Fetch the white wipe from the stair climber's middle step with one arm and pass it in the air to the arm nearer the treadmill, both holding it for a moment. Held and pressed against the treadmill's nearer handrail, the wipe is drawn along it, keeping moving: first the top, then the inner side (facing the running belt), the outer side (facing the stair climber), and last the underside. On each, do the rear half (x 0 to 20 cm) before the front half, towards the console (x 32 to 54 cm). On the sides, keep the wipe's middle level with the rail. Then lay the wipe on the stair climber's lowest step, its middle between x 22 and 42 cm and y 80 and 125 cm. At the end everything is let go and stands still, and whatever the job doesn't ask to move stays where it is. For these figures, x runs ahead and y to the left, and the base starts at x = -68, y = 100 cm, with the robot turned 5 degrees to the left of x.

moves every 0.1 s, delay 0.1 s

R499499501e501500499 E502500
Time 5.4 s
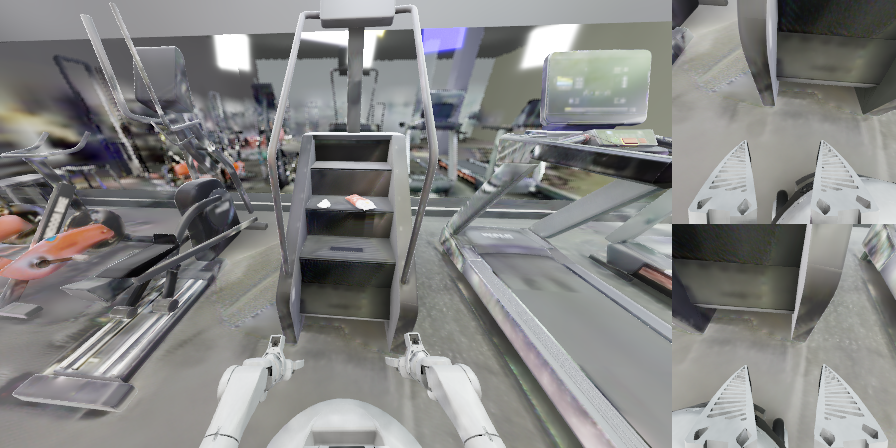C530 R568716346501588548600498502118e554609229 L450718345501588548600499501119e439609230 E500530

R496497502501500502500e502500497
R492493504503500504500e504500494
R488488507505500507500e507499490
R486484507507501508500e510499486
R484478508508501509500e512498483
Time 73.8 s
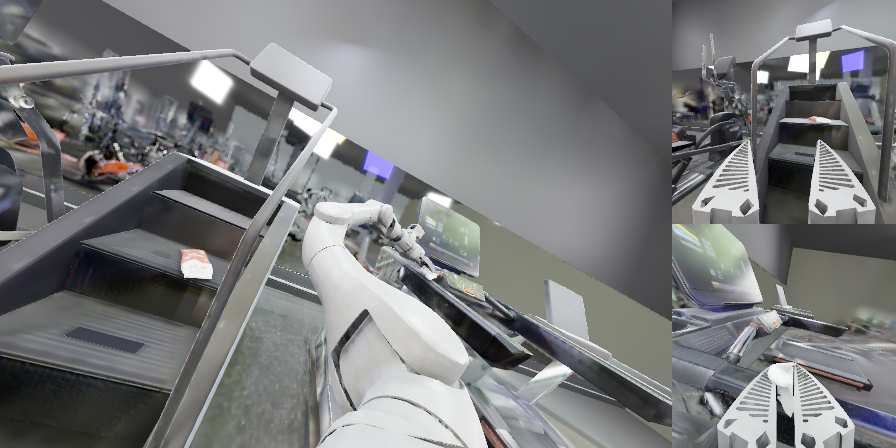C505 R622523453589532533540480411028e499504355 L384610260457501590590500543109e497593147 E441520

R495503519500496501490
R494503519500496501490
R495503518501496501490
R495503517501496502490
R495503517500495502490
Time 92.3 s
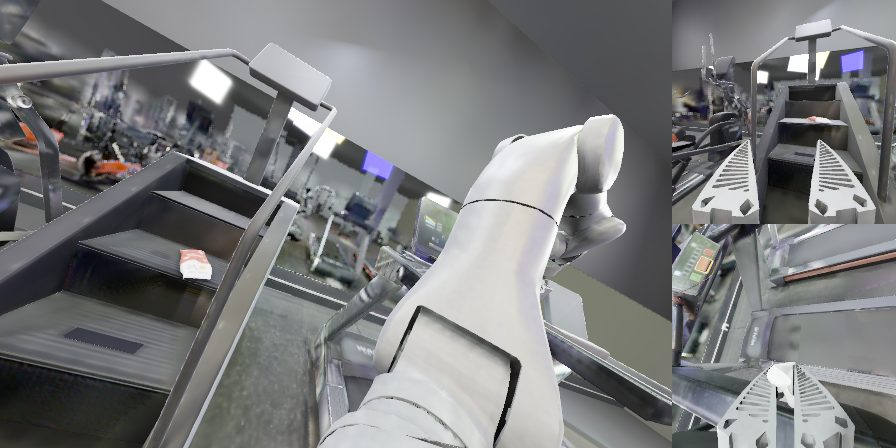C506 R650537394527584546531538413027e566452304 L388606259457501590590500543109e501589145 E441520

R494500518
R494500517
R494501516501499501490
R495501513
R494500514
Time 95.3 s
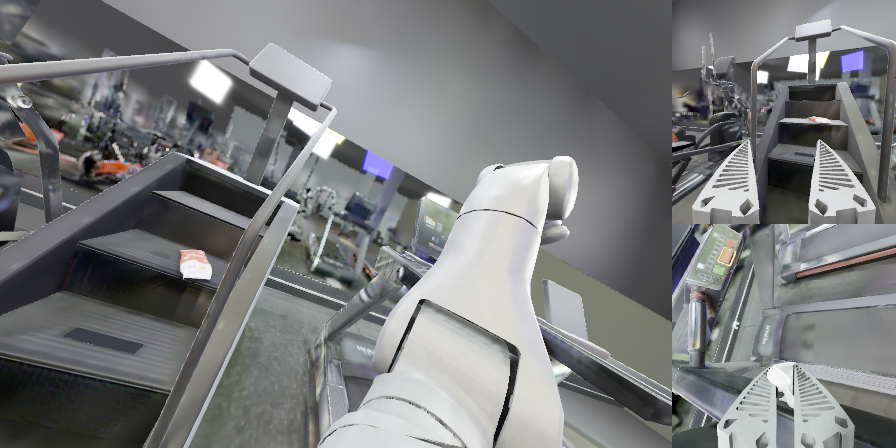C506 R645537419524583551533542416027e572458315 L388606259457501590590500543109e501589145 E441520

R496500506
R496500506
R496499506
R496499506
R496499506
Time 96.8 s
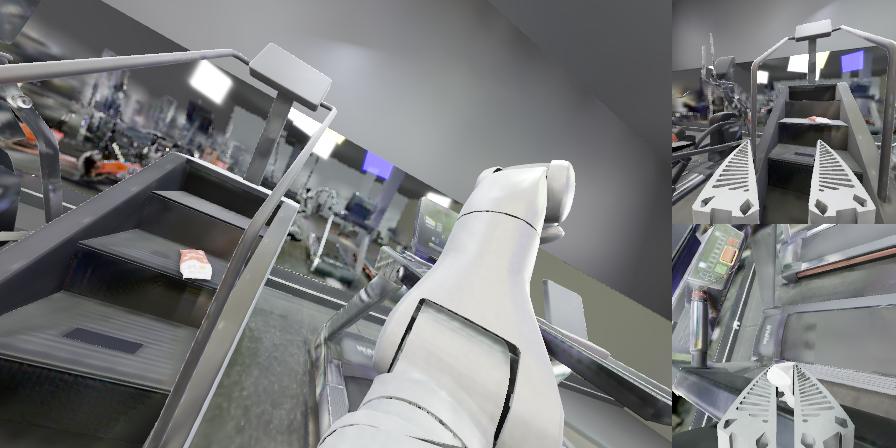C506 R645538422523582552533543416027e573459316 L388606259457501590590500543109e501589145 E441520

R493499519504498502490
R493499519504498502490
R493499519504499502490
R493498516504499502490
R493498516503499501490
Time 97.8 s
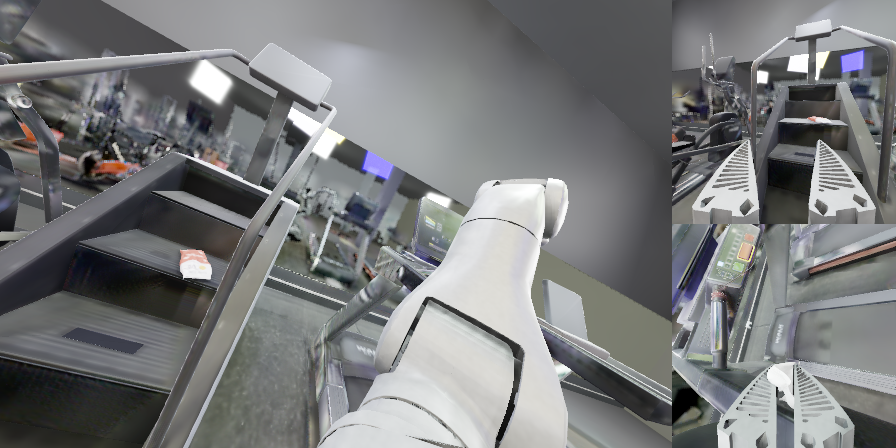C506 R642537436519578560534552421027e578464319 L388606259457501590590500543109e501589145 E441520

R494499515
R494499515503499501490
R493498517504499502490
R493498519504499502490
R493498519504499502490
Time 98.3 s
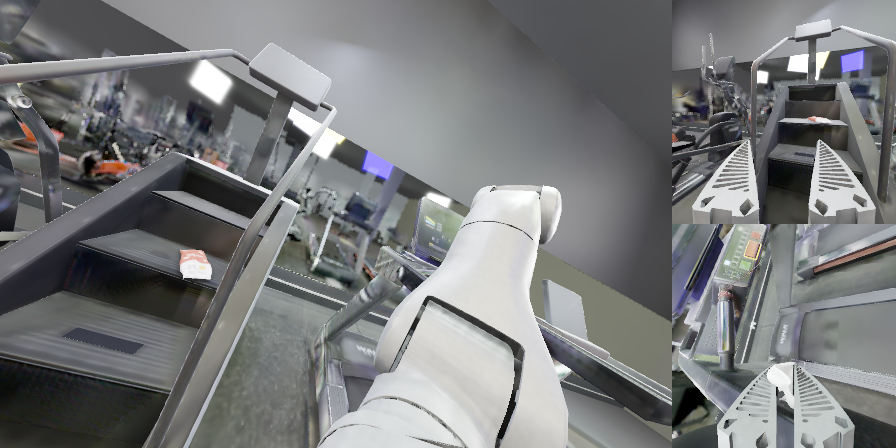C506 R641537443519576563534555424027e579466321 L388606259457501590590500543109e501589145 E441520

R493498518503499501490
R493498518503499501490
R494498515503499501490
R494498515504498502490
R493497517504498502490
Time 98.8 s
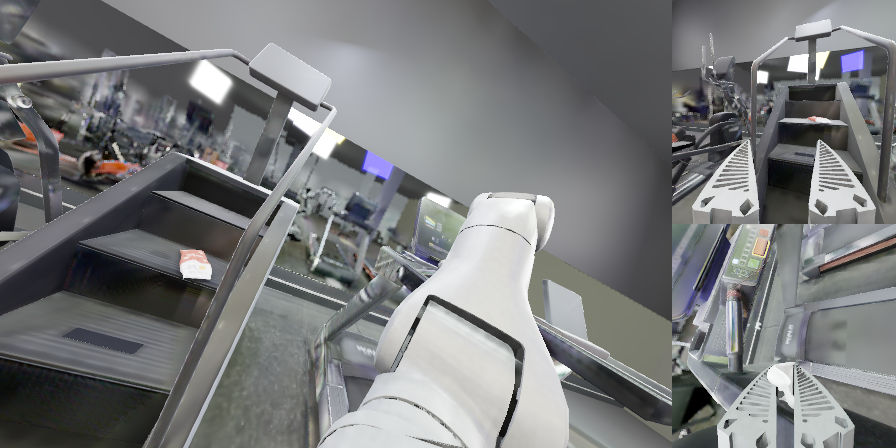C506 R639536450517573566534558426027e581469324 L388606259457501590590500543109e501589145 E441520

R493498518504499502490
R493498518504499501490
R493497518505499501490
R493497518505499502490
R494498515503499501490
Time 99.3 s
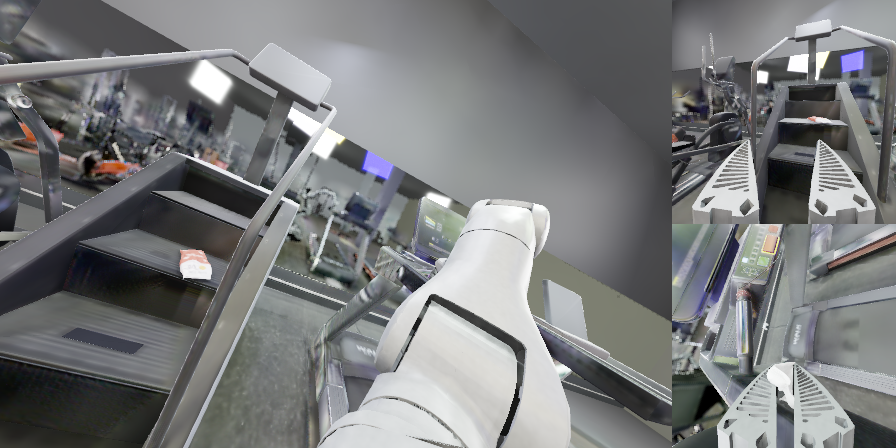C506 R638536457516569571534563430027e583472325 L388606259457501590590500543109e501589145 E441520

R494498515503498501490
R494497516504498502490
R493497517505499502490
R493498518504499502490
R494498518504499501490
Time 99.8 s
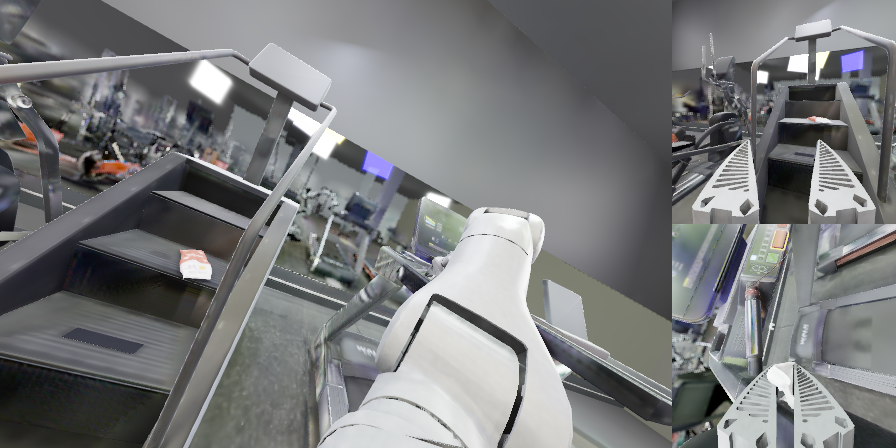C506 R637535464514565574534567434027e585476327 L388606259457501590590500543109e501589145 E441520

R494498518504499501490
R494498514504499501490
R494498512503499501490
R495497512503499501490
R496499504501499501490
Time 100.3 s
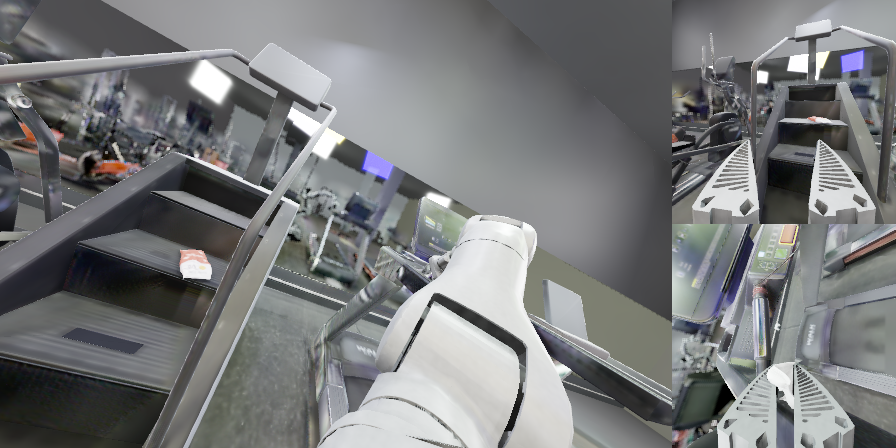C506 R636534470513562578535571438027e586480329 L388606259457501590590500543109e501589145 E441520

R497500496
R499500490498500500490
R500501486496500499490
R501502484495500499490
R502503482495500499490
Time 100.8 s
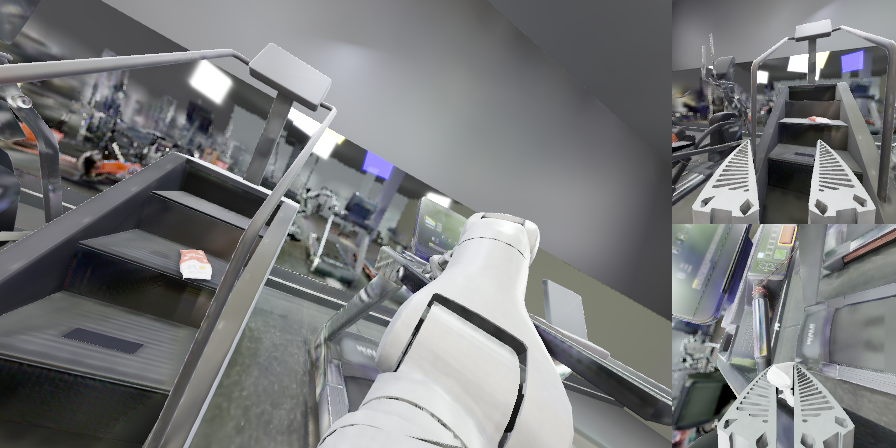C506 R636533468513563577534570437027e586478329 L388606259457501590590500543109e501589145 E441520

R502504482495500499490
R501505481495500499490
R501505482495500499490
R501505483495500499490
R501506484496500499490
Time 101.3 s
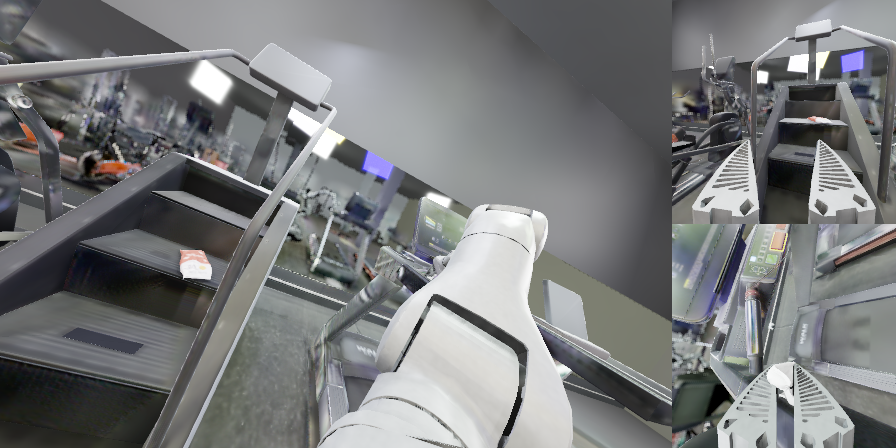C506 R637534461514567573533567433027e584474326 L388606259457501590590500543109e501589145 E441520

R501506484496500499490
R501506485495500499490
R501505487495500499490
R500505488496500499490
R500504489497499499490
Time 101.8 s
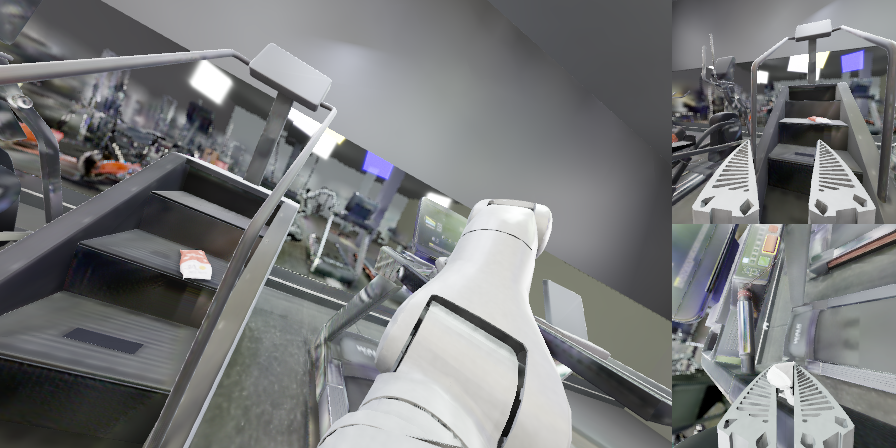C506 R638535456515570570533563430027e583472325 L388606259457501590590500543109e501589145 E441520

R500504489497499499490
R500505490497500499490
R500505490497500499490
R501505490497500499490
R500505491497499500490
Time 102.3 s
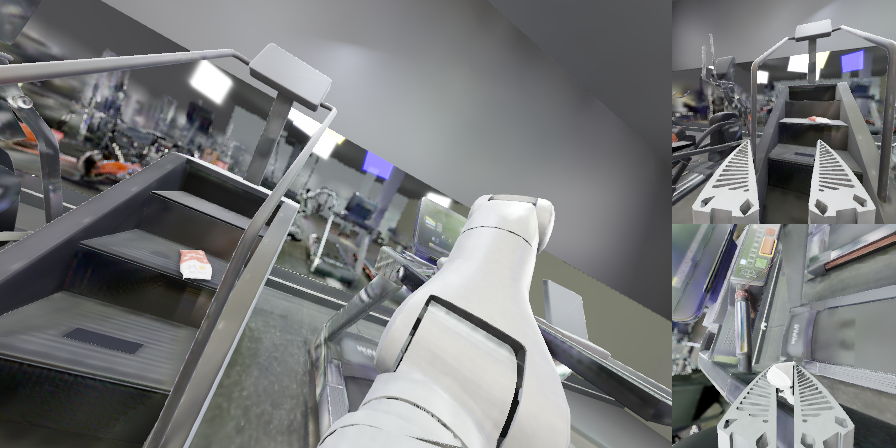C506 R638535453516571569534562429027e582470324 L388606259457501590590500543109e501589145 E441520

R500505491497499500490
R500505491
R500505492
R500505492497500499490
R500505492497500499490
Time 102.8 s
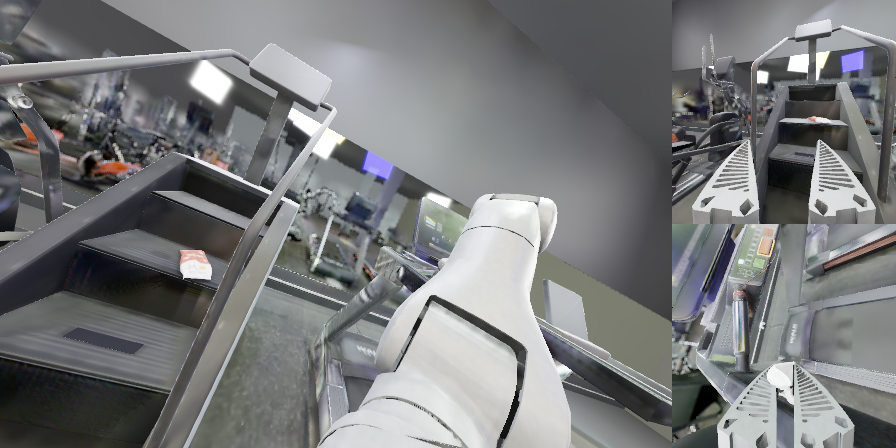C506 R638535451516572568534561428027e582469323 L388606259457501590590500543109e501589145 E441520

R500505492497500499490
R500505492
R501506491
R501506491497500500490
R500506492497500500490
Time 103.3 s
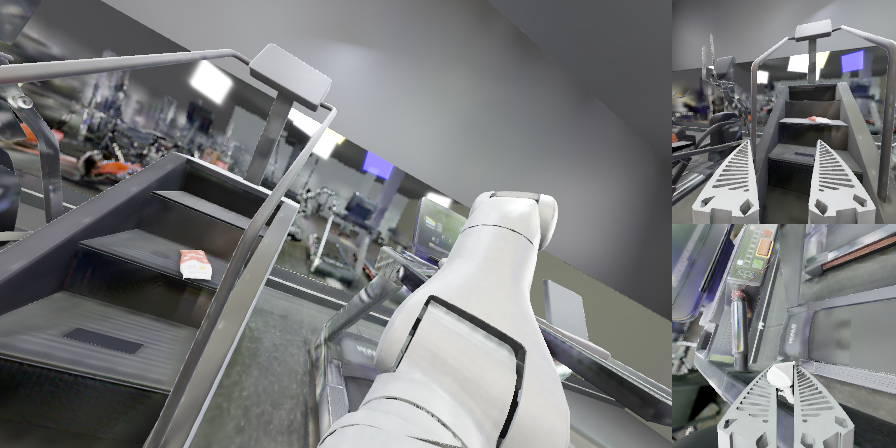C506 R639535450517572567534560427026e581469323 L388606259457501590590500543109e501589145 E441520

R500504493
R500504493
R500504493497500500490
R500504494
R499503496
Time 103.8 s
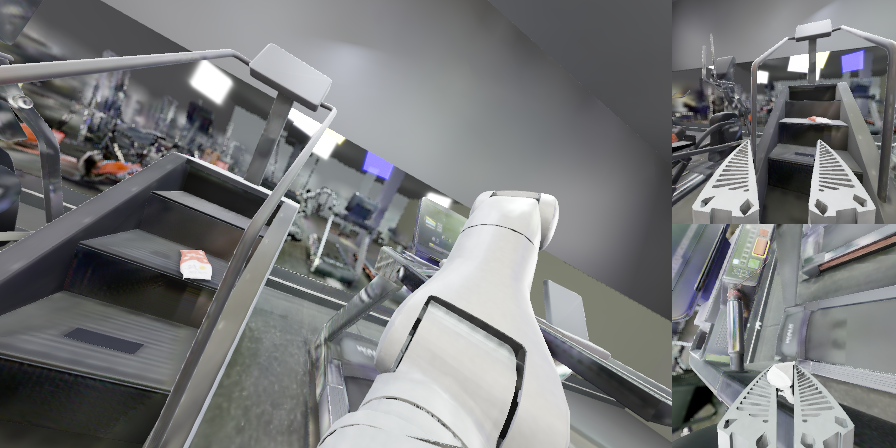C506 R639536448517574565534558425026e581468323 L388606259457501590590500543109e501589145 E441520

R499503498
R499503498
R499503498
R499502498
R499502498
R499503498
R512501496500502498490e497499501
R545496490500509492490e493499506
R586485480500518484490e488501512
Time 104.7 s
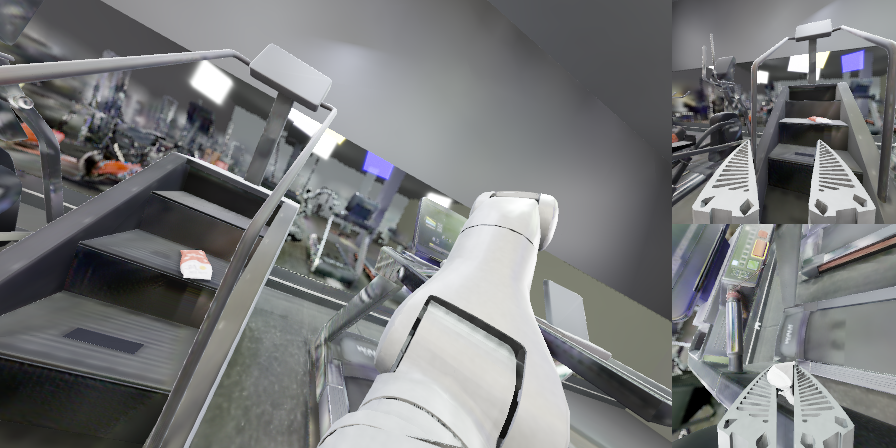C506 R643535447520574564533557425026e580468323 L388606259457501590590500543109e501589145 E441520

R614464470501523476490e484503517
R621439461502524470490e482504520
R608418457502522467490e480505521
R584407460501518468490e481506520
R556413470500513472490e485506517
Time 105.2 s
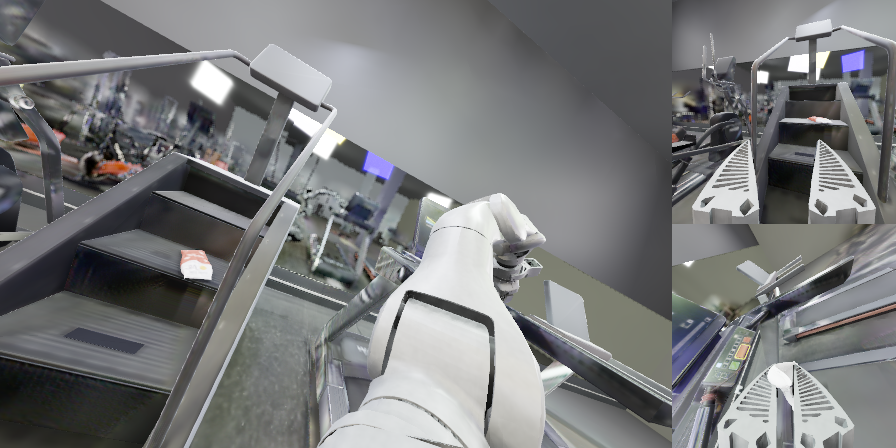C506 R696508429570551550525548416026e573469330 L388606259457501590590500543109e501589145 E441520

R528442484500508482490e490505511
R510474493500503492490e495502505
R503491497499501497490
R502496497
R502497497
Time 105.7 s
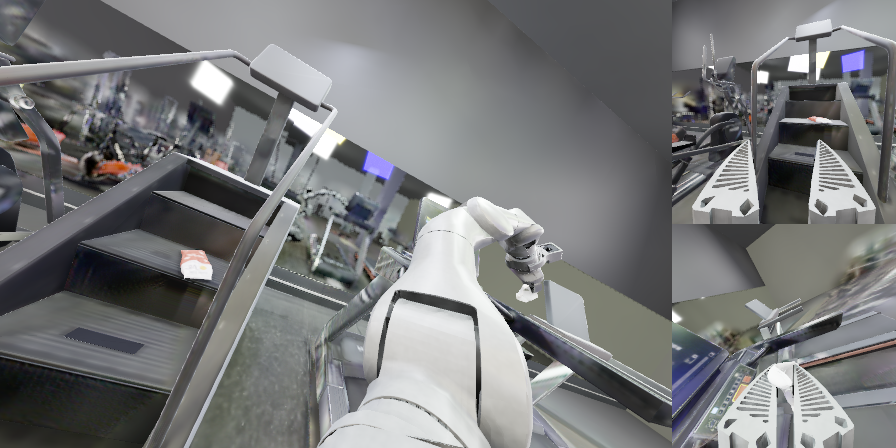C506 R707490424583534544527544414026e569471334 L388606259457501590590500543109e501589145 E441520

R502497496
R502497496
R501497498
R501498498
hold
hold
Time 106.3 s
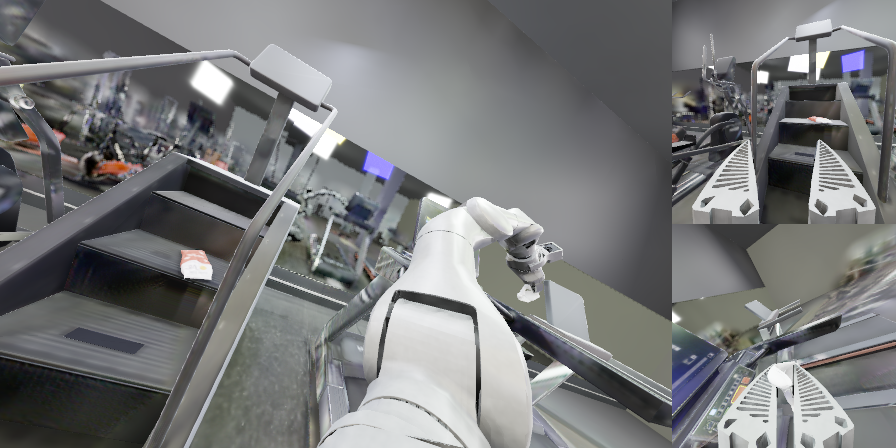C506 R707489423584534543527543414026e569471334 L388606259457501590590500543109e501589145 E441520

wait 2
R499497502502500500490e498499501
R495489506506500500490e493497501
R488478513511500500490e486495503
R480467520517499500490e478492504
R473460522521499499490e470491506
R467455520524500499490e462491507
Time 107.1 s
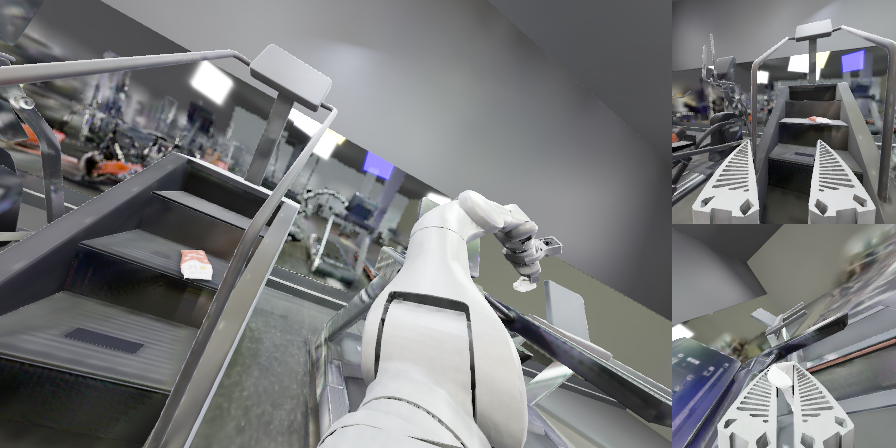C506 R703480428584526548526557422026e563469336 L388606259457501590590500543109e501589145 E441520

R462454517527501499490e455493508
R457459512528502499490e450496509
R453470504527504500490e444500510
R449485496525506500490e439505510
R448503486522509500490e436511509
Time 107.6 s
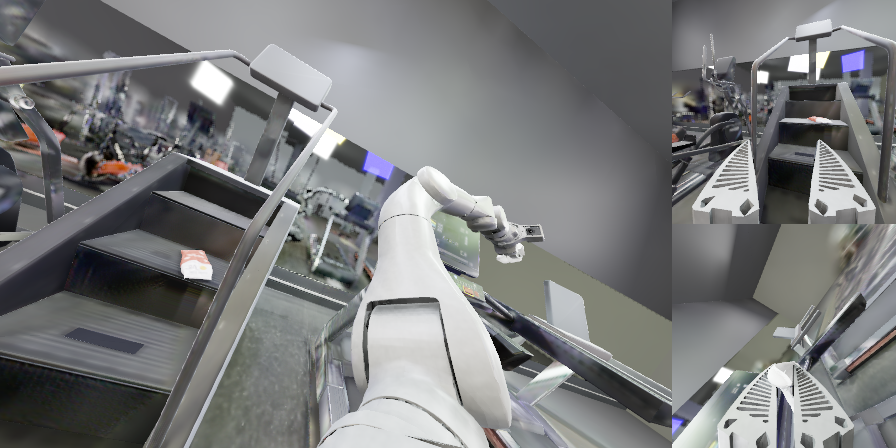C506 R684463433586502550523587456026e540467340 L388606259457501590590500543109e501589145 E441520

R448522472519511500490e433518508
R449538458515514499490e432525506
R450552443511517498490e434531503
R451560427506519497490e436537500
R453561412502520495490e439542497
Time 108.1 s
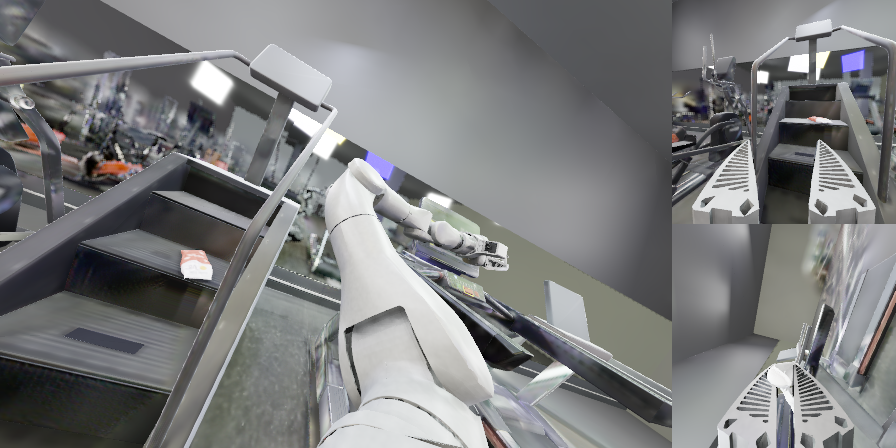C506 R661481413596491527515596477026e509478343 L388606259457501590590500543109e501589145 E441520

R454555401499521492490e444546494
R454545393496522490490e450548491
R455531391494522489490e457548488
R456518394493521488490e463546487
R458507403493519487490e470543486
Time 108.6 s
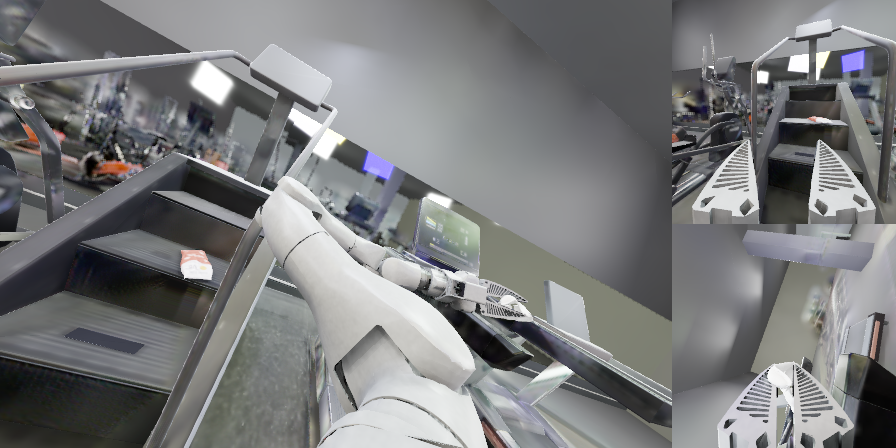C506 R639506360597478490518593467026e485499339 L388606259457501590590500543109e501589145 E441520

R462498416493516488490e476537486
R467493433494513489490e482530487
R474493451496509492490e487523490
R484495472497505495490e492514493
R493499489499502498490e497506497
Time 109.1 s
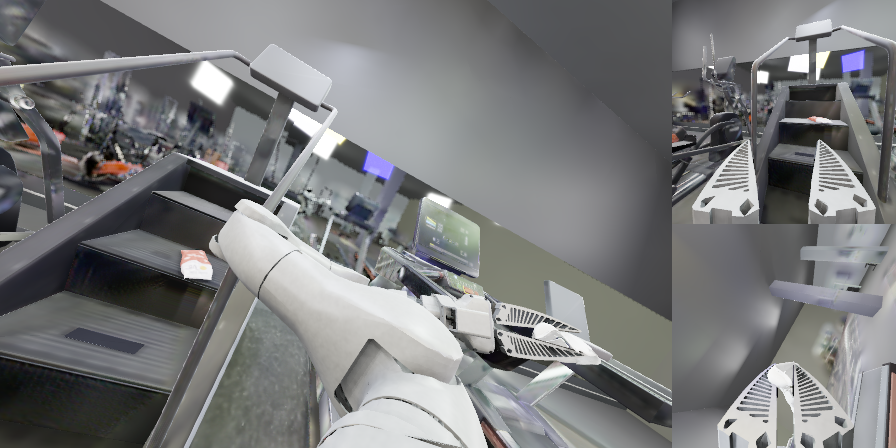C506 R624504325587460471524585454026e475514334 L388606259457501590590500543109e501589145 E441520

R498501497
R500502499
R500502500
R500502500
R500502500
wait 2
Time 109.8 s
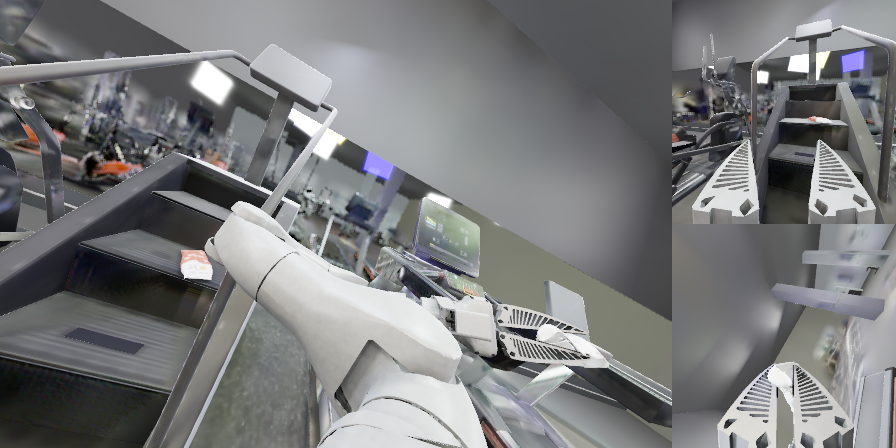C506 R623504323586458470525585453026e474516333 L388606259457501590590500543109e501589145 E441520

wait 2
R499500503498500499490e499505501
R495499510492499496490e499518502
R491498520483498491490e499537504
R487499529475497487490e501554504
R485504534469498484490e505569502
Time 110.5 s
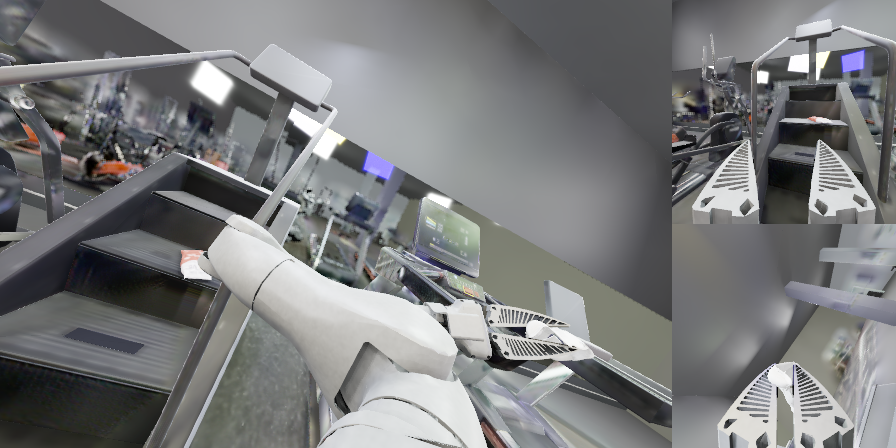C506 R620505329583448479532574440026e475526334 L388606259457501590590500543109e501589145 E441520

R484512535465498481490e512580498
R486520531462499480490e519586492
R490527524460501480490e526587484
R496532515459503481490e533584478
R502534505461504482490e539577473
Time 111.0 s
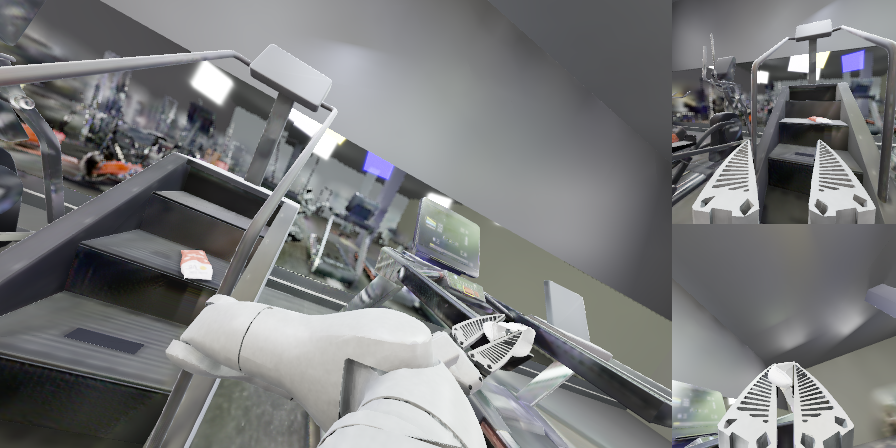C506 R615516343563426524546510412026e482563330 L388606259457501590590500543109e501589145 E441520

R506532495464505483490e542567469
R510527488468506485490e542556469
R511520485474506487490e537543471
R510514485481505490490e530530477
R506507490488504494490e518517486
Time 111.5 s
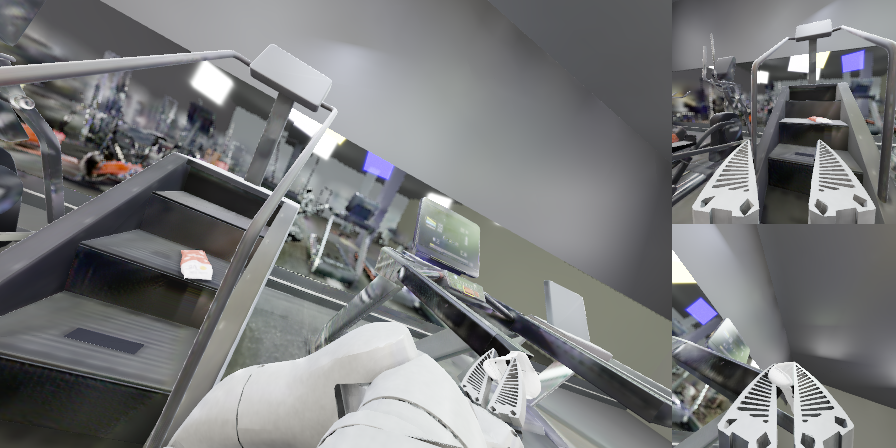C506 R618531339550436559533452419026e500591317 L388606259457501590590500543109e501589145 E441520

R502502496495502498490e507506494
hold
hold
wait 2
R502501507e502500503
R505503522e503497511
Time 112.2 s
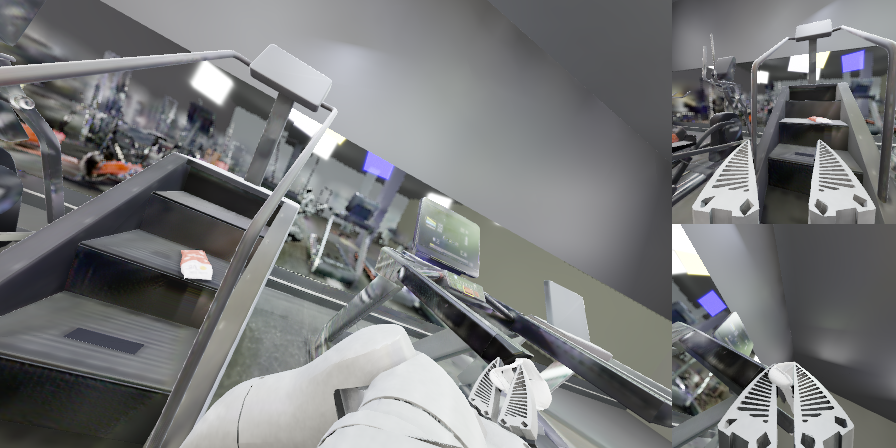C506 R620532337550439562530445422026e503594314 L388606259457501590590500543109e501589145 E441520

R508502537e504493521
R508499544e504490527
R506496541501500500490e503489526
R504495528e503492518
R502497511e502496509
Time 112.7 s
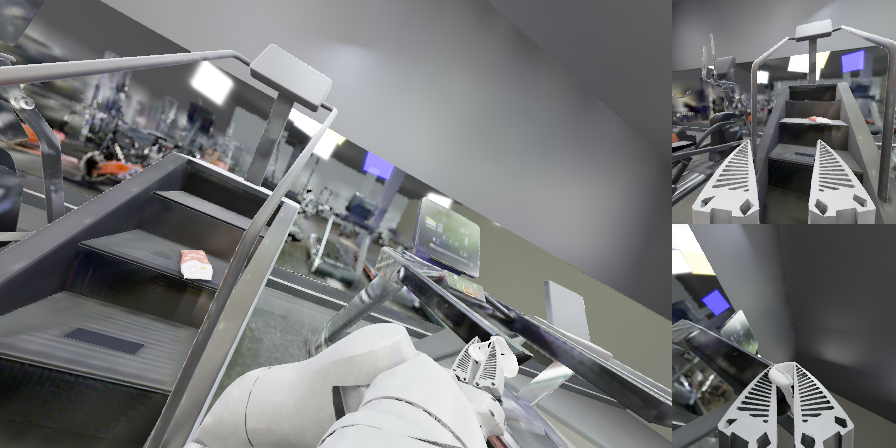C506 R622532356549440563530443423026e505591322 L388606259457501590590500543109e501589145 E441520

R501499502
hold
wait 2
R501500501
R502500501
R502500502
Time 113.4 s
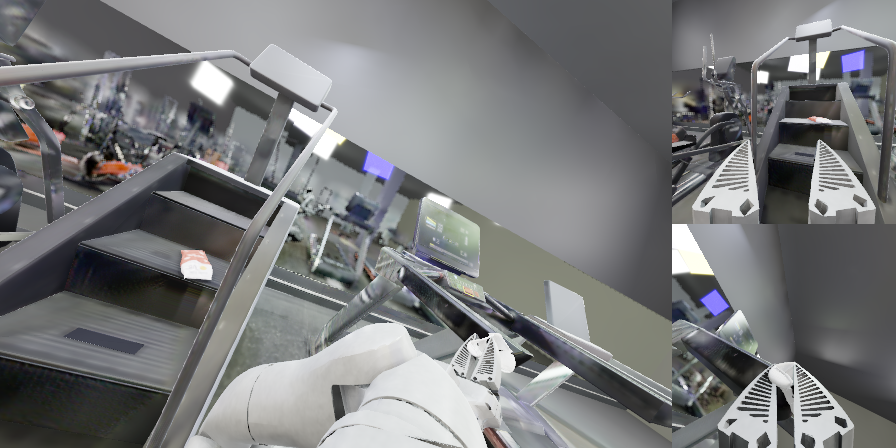C506 R623532358549440563530444423026e505590324 L388606259457501590590500543109e501589145 E441520

R503500502
R503500501
R500500500
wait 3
R501500504
R502500508498500500490
